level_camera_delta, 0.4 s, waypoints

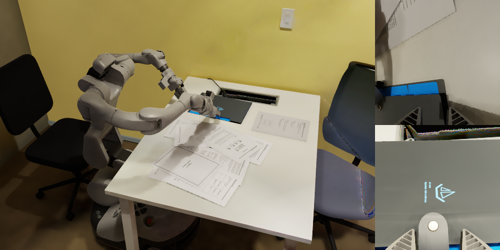R 158 1146 1796, 34 64 69, 90 -1 -43, 45. L 2 1138 1896, 57 71 -42, -57 71 42, 24. Camera 1175, 0 56 83, 100 0 0

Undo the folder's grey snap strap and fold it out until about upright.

R502494508490499504494 L502512500500501499502
